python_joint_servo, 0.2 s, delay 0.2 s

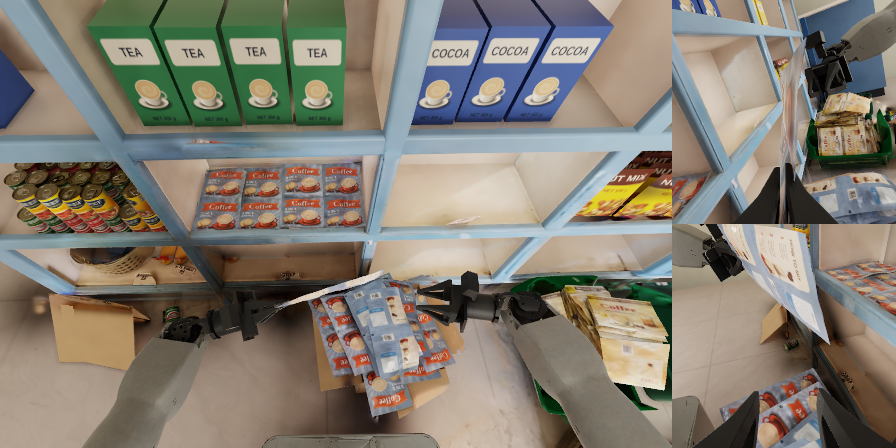R joints 10 -31 12 90 -21 7 66, 429 -149 123, 19 97 -17, 97 -21 -9, 35. L joints -13 29 -11 -87 27 -40 66, 413 156 150, 25 -96 13, -91 -28 -31, 4. Torso joints -428. Base. Camera 159 58 833, 56 -2 -83, -1 -100 2
right.servo_j([0.168, -0.543, 0.208, 1.570, -0.367, 0.127, 1.157])
right.gripper.move(0.035)
left.servo_j([-0.219, 0.509, -0.188, -1.512, 0.463, -0.702, 1.147])
left.gripper.move(0.004)
torso.move(-0.428)
base.move(0.000, 0.000, 0.000)

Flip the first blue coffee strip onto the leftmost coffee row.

right.servo_j([0.228, -0.501, 0.233, 1.677, -0.186, -0.234, 0.801])
right.gripper.move(0.036)
left.servo_j([-0.353, 0.369, 0.034, -1.585, 0.080, -0.888, 0.894])
left.gripper.move(0.000)
